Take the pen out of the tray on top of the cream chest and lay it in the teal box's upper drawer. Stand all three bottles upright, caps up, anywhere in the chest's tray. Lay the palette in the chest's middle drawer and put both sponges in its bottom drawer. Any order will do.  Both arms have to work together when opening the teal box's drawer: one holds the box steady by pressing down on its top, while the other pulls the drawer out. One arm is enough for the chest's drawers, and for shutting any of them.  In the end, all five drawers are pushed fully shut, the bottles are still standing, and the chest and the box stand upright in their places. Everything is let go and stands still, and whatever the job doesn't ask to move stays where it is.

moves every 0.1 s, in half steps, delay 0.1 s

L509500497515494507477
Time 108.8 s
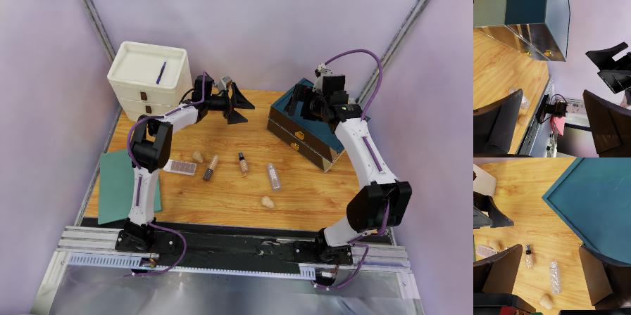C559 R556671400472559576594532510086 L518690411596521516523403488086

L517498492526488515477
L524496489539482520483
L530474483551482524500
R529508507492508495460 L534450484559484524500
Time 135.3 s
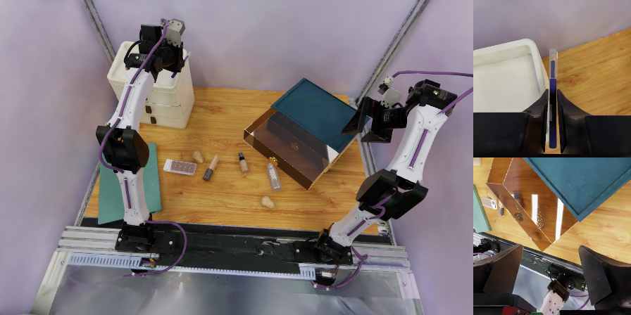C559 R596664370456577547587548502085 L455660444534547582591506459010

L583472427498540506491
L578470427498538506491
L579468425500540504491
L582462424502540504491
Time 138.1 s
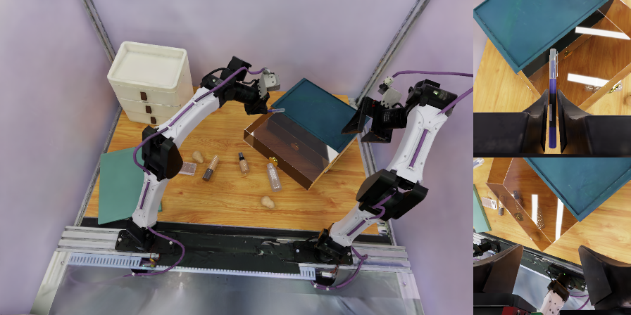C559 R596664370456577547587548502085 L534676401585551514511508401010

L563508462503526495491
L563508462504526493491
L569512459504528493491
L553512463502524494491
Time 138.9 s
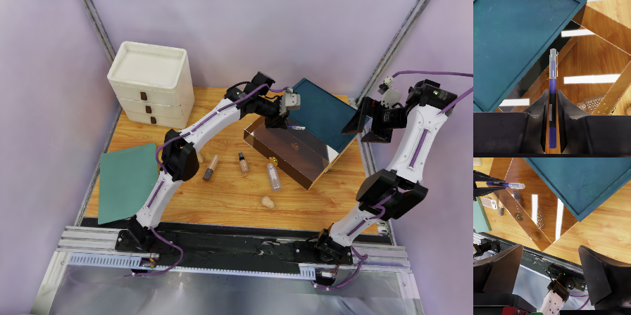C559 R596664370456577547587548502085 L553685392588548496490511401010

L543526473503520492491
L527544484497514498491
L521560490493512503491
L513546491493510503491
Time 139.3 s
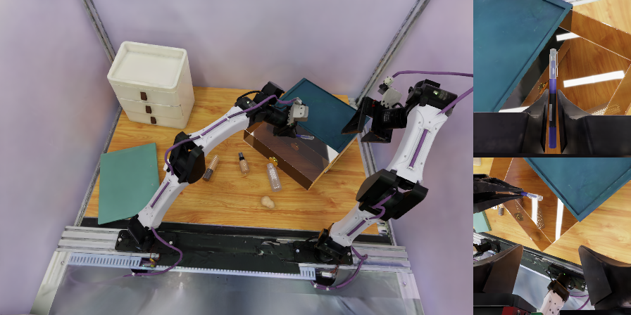C559 R596664370456577547587548502085 L561692387588547489481512403010

L504522493497508501491
L497496493498506499491
L495476492499506497491
L495476492
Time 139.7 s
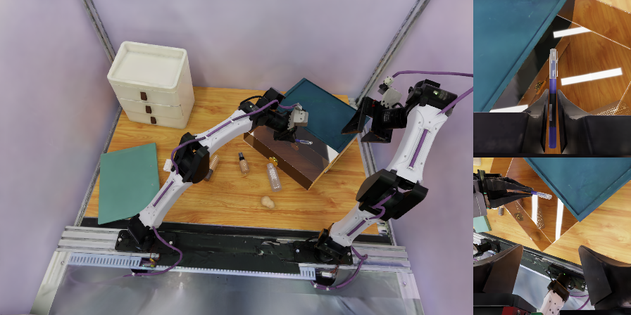C559 R596664370456577547587548502085 L562700388587548487480510403010

L495502492496504500491
L494532491492504505491
L493556493489502510491
L493566493488502511491
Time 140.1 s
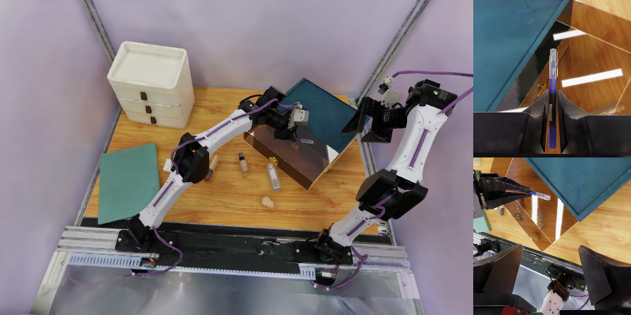C559 R596664370456577547587548502085 L563698387587547486479511403010

L493570496488500511491
L493568496488500511491
L491556496489500510491
L491546496490500508491
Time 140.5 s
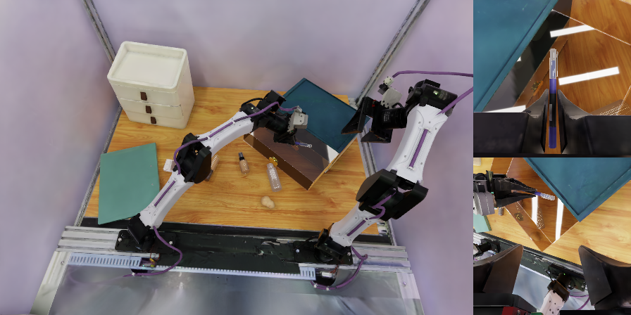C559 R596664370456577547587548502085 L563704387586549484478508403010

L491544496490500508491
L492544495490500508491
L494548494490500508491
L494548494490500508491
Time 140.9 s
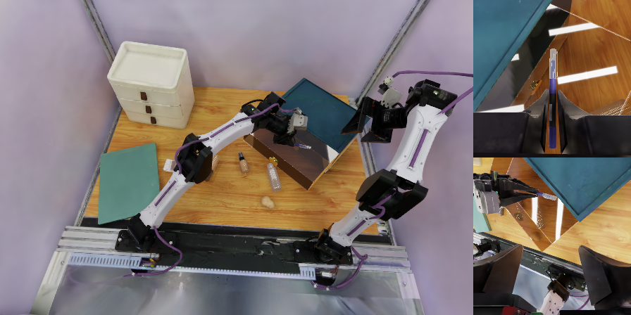C559 R596664370456577547587548502085 L563707387585550484478506403010

L493540496491500506491
L493532496493500507491
L492524497494500506491
L493522496494500506491
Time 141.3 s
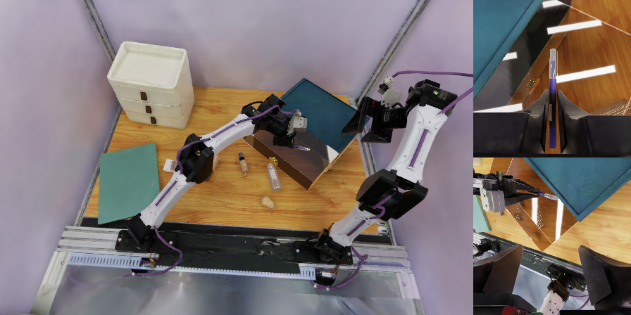C559 R596664370456577547587548502085 L563710387585551483478505403010

L492520497494500506491
L493516496495500504491
L493514496495500504491
L495510497
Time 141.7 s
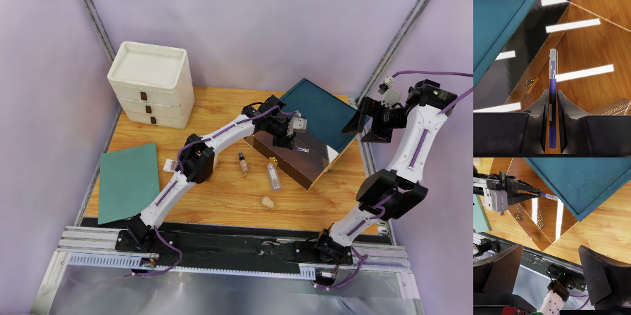C559 R596664370456577547587548502085 L562711387584551482478503403010

L495508497
L498506496
L498506496
L499506497
L498506499
L498506499
L498506499
L498506499
L498506499
L498506499
L498506499
L498506499
L498506499499500502514
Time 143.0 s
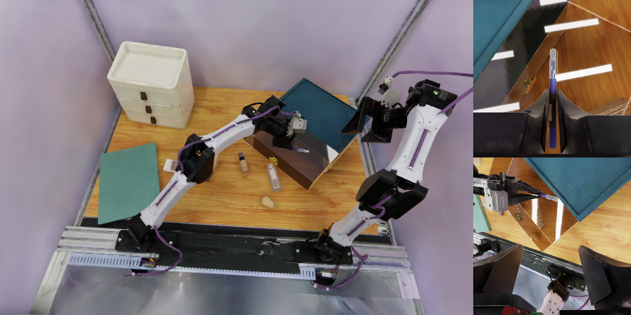C559 R596664370456577547587548502085 L562712386584551481477502403010

L497506501499500502514
L497504501499500502513
L497504501
hold
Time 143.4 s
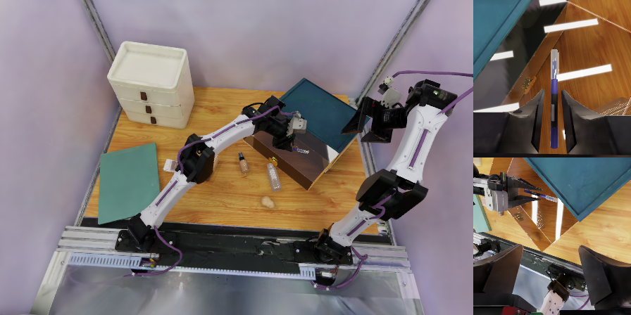C559 R596664370456577547587548502085 L562712386584551481477502403023

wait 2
L498468499505500496500
L498434499510500492500
L498402499514500485500
L498368499519498481500
L499336502525498476500
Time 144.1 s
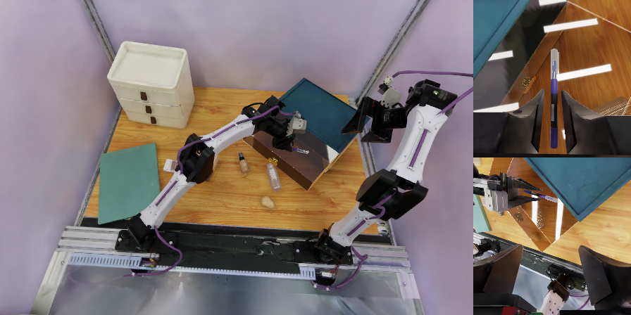C559 R596664370456577547587548502085 L562712386583552481477501403023

L506338506526498474500
L505356510524498477500
L503350509525498476500
L505374510521498478500
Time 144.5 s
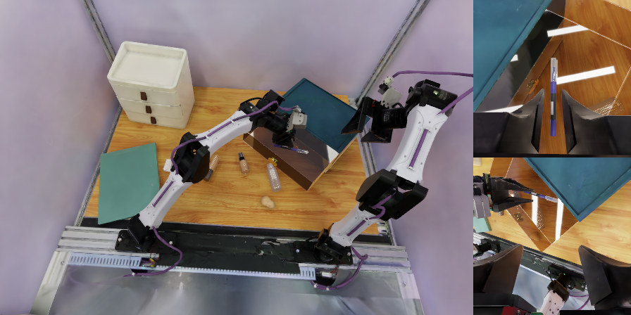C559 R596664370456577547587548502085 L561702385585549483477506403023

L505380510520498480500
L506380509521498478500
L506382509521498478500
L506388509520498480500
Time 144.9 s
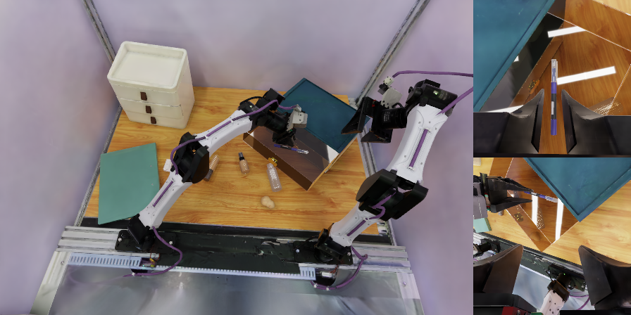C559 R596664370456577547587548502085 L561701385586549483477506403023

L506390509520498480500
L506398509519498481500
L506416509517498485500
L505442508512498489500
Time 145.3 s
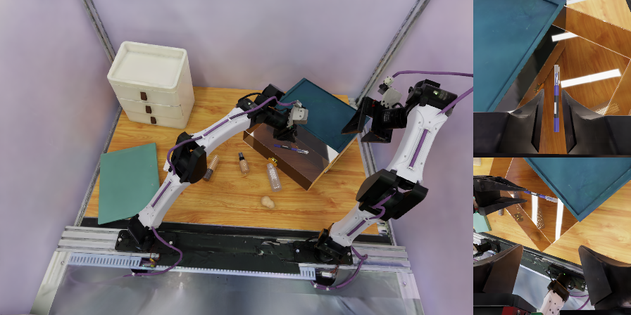C559 R596664370456577547587548502085 L561692386588545485478512403023

L503476507506498494500
L501508506
L501522503
L499526502496500507500
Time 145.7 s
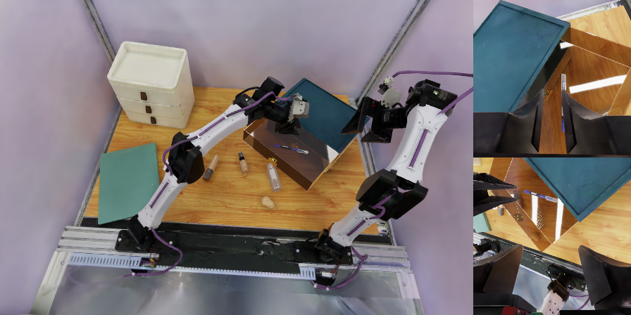C559 R596664370456577547587548502085 L562684387591541488479519404023

L498524499494500506500
L498524499495500504500
L499532497494500506500
L499534497494500506500
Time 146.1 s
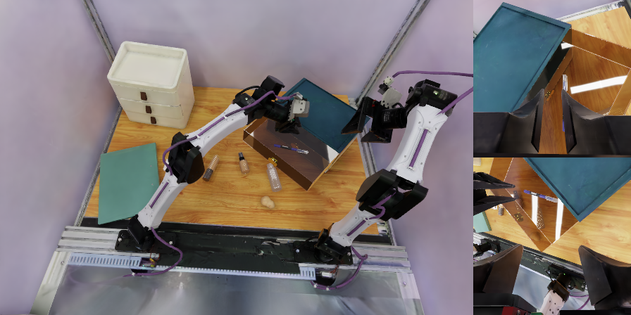C559 R596664370456577547587548502085 L562683387591540489479520404023

L498528499494500506500
L498526499495500504500
L500524500
L501520498
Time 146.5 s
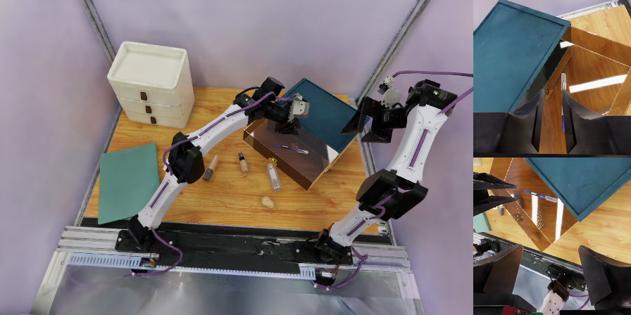C559 R596664370456577547587548502085 L562685387590541488479518404023

L502508501
hold
L500496500
L501494498
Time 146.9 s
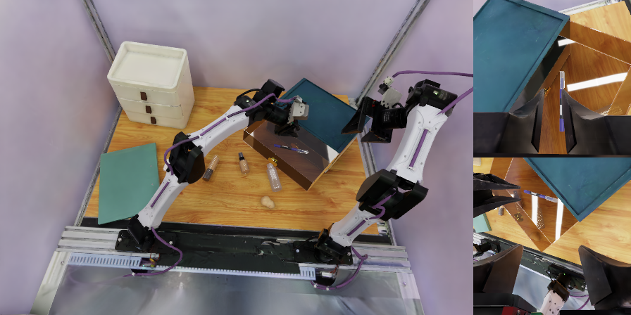C559 R596664370456577547587548502085 L562687387590543488479517404023

L501494498
L501494498
L500494500
L500494500
L500494500
L500496500
L501494498
L473492487501498498477
L447488475502496497477
L427478465504494498486
L423422472514492485500
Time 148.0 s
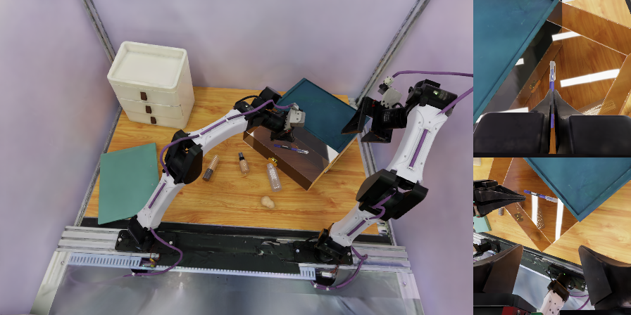C559 R596664370456577547587548502085 L557697382587548485478509403000

L426390486524490477500
L425398487523488479500
L424426485521488482500
L423454479516488486500
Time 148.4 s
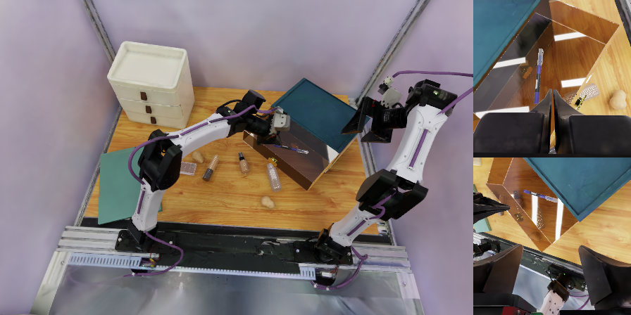C559 R596664370456577547587548502085 L545689376589544490482514403000

L425474480514488490500
L438498489514488490500
L453516499516488486500
L463532502516488486500
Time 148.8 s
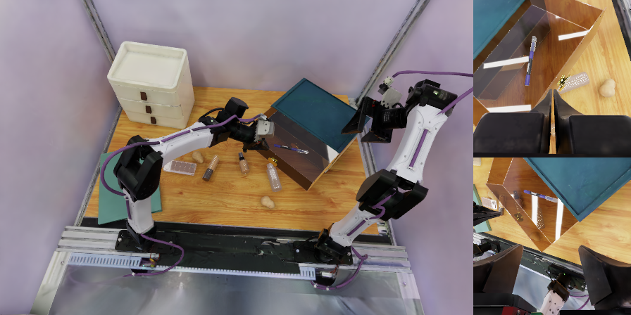C559 R596664370456577547587548502085 L533690370590542494486516402000

L477546509516488486500
L491544518519490486500
L501536524521490482500
L525514550520492484500
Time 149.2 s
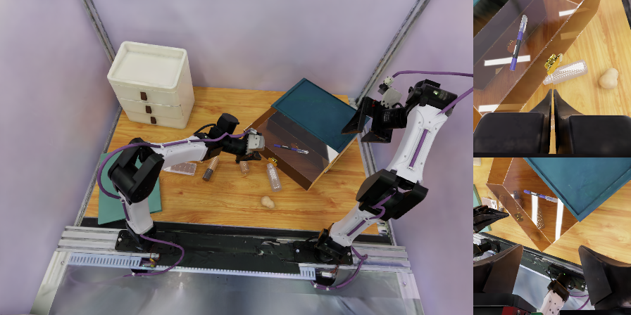C559 R596664370456577547587548502085 L529703367591540498490518402000

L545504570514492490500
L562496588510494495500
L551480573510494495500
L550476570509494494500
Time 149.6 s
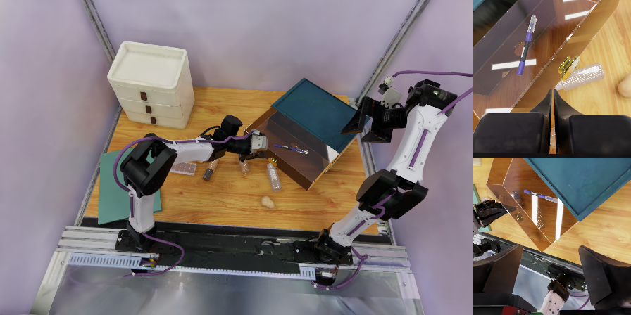C559 R596664370456577547587548502085 L534707375593537500492522403000

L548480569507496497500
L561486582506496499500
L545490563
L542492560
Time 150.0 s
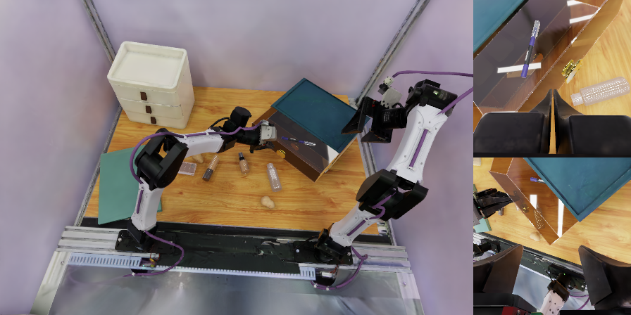C559 R596664370456577547587548502085 L543705384594535502493525403000

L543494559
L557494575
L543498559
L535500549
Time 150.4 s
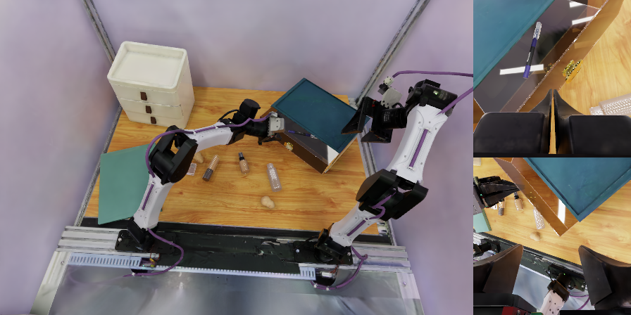C559 R596664370456577547587548502085 L551705393594534502493526404000

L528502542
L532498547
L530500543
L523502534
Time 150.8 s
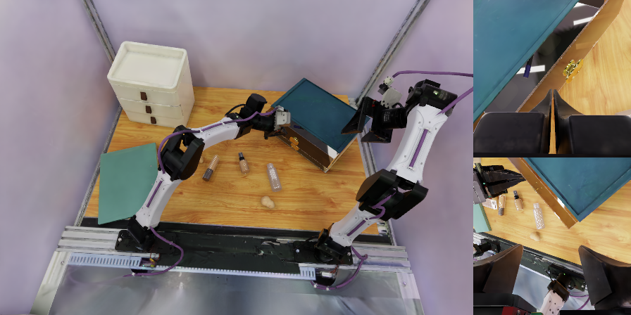C559 R596664370456577547587548502085 L556705399594534502493526404000

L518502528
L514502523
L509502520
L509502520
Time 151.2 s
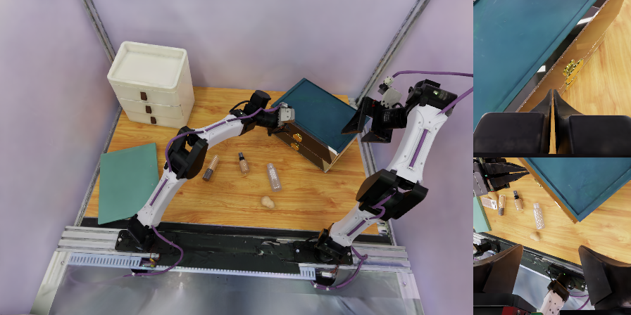C559 R596664370456577547587548502085 L559705403594534502493525404000

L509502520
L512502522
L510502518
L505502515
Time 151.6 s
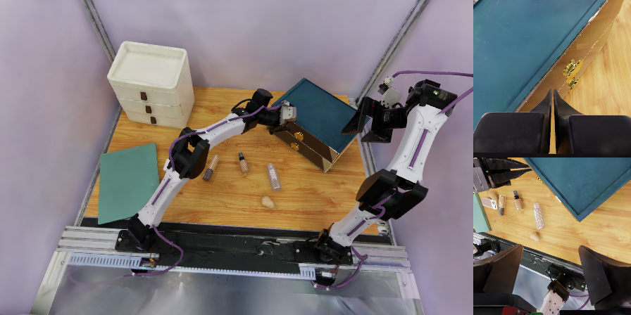C559 R596664370456577547587548502085 L561705405594534502493525403000

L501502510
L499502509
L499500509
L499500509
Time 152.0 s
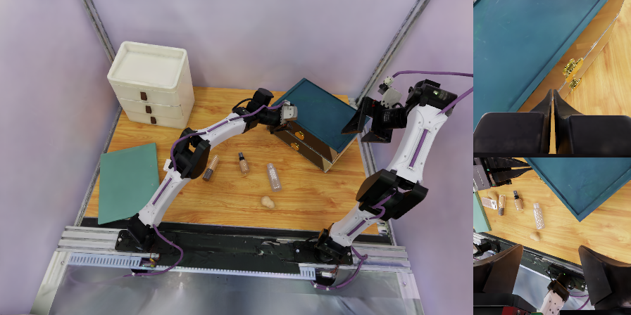C559 R596664370456577547587548502085 L561705405594535502493525403000

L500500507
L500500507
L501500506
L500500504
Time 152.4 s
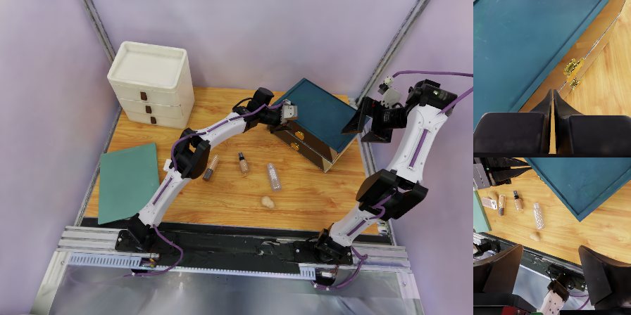C559 R596664370456577547587548502085 L561705405593536502493524403000

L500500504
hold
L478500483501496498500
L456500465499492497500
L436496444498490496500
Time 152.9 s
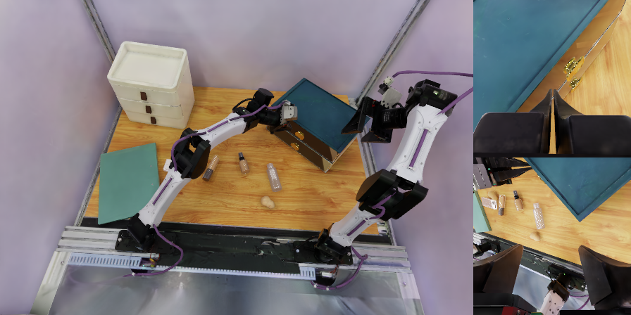C559 R596664370456577547587548502085 L560709404593538503494523403000

L455444459505492489500
L454394487511488479500
L445386508513484475500
L417416504507480481500
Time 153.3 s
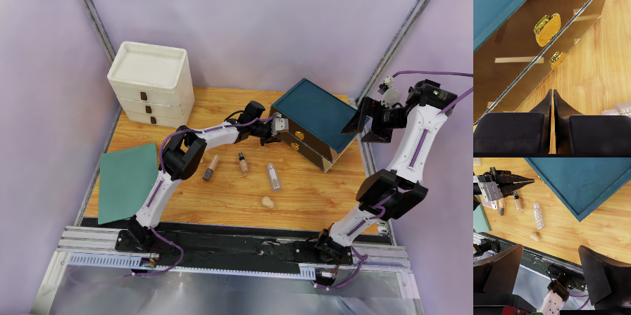C559 R596664370456577547587548502085 L551714398591541507498520402000

L429436507503482485500
L429446511501482487540
L429446511501480487540
L414452504499478487539
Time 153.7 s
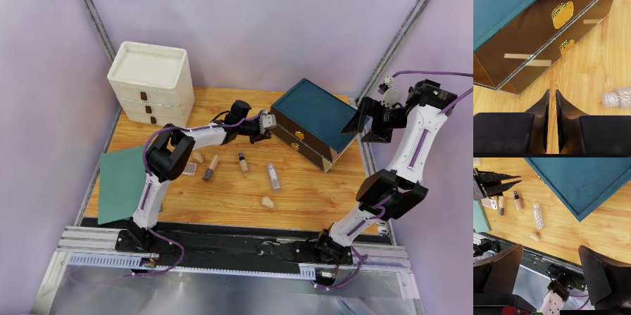C559 R596664370456577547587548502085 L539711399591538516509521403022

L430446505501482487508
L430440509503480485505
L428442508504480486500
L413454501501478487500
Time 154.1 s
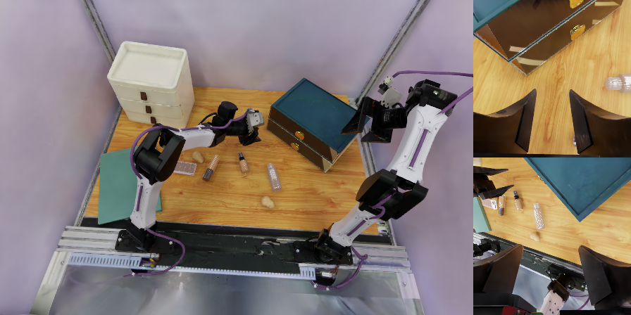C559 R596664370456577547587548502085 L528710401589537525519519404046

L428454504501482487500
L426452507501480487500
L425452506503478485500
L412458500500476486500
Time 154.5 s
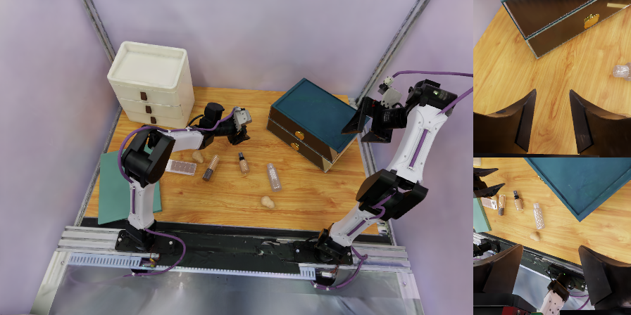C559 R596664370456577547587548502085 L516709403587535535530518406046

L428458501501480487500
L430454505503480488500
L428458504503478488500
L415466500501476487500
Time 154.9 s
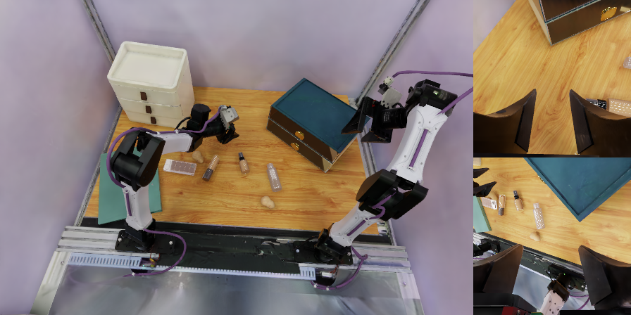C559 R596664370456577547587548502085 L504708404583534545541517410046

L428466501501478487500
L427464503501478487500
L428462501503478488500
L413466499501474487500
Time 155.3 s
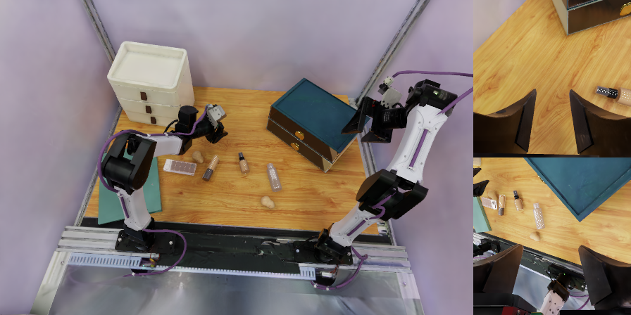C559 R596664370456577547587548502085 L492708406578532554553515416046

L429466499503478488500
L428466501504476486500
L429468499504476486500
L413472499501474487500
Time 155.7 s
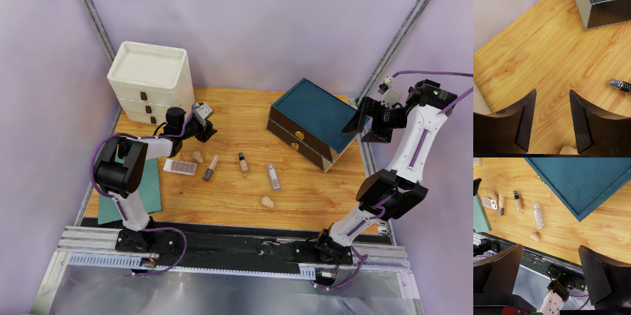C559 R596664370456577547587548502085 L481707408571531564563513424046

L426470500503478488500
L428466501506476487500
L430470498506476487500
L417474496504472486500
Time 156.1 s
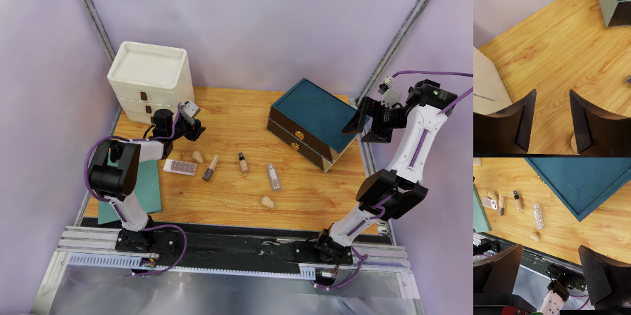C559 R596664370456577547587548502085 L468706409563529573573511433046

L429472499505478489500
L427470498506476487500
L427470498506476487500
L417474496506472487500
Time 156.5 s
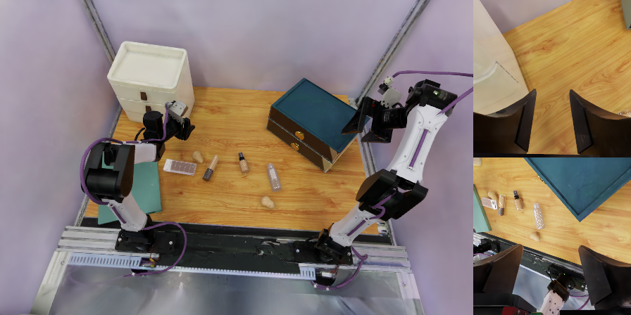C559 R596664370456577547587548502085 L457706411553527580582509443046

L431474496506478487500
L433474497508478488500
L431474496508478488500
L416476498508474488500
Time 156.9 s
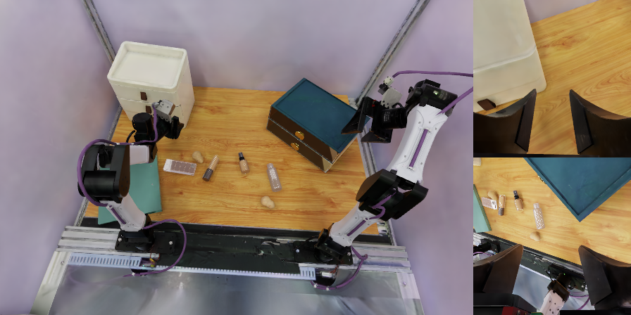C559 R596664370456577547587548502085 L445705412543525587589506454046

L433476497507478490500
L433480497507480490500
L434486495507480490500
L420490498507478490500
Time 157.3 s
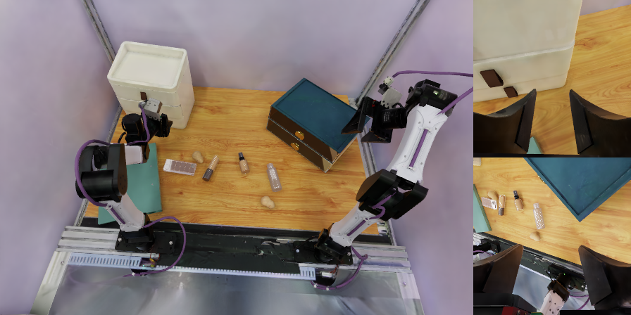C559 R596664370456577547587548502085 L432705414532523592594504466046

L431494496505482492500
L436506499503484492500
L437514502502486494500
L429516507502484494500
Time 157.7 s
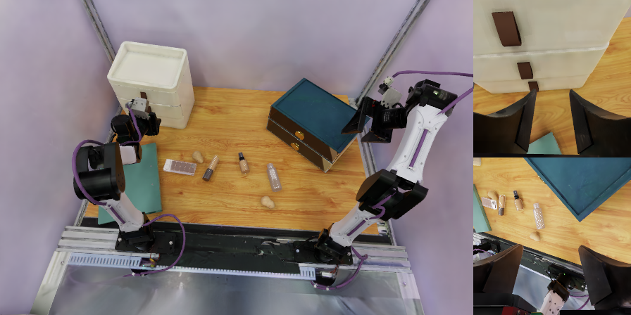C559 R596664370456577547587548502085 L420704415522521595597504477046

L438508508503486495500
L465494525505494496500
L488482540509500497500
L499480547509504497500
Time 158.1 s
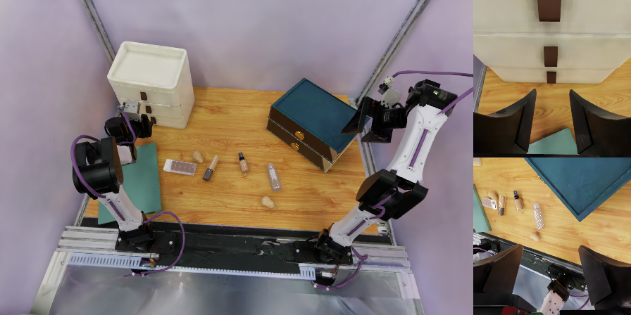C559 R596664370456577547587548502085 L411709416514524596599502485046

L503486540507504497500
L505490532505504496500
L507486526505504496500
L506488523505504496500
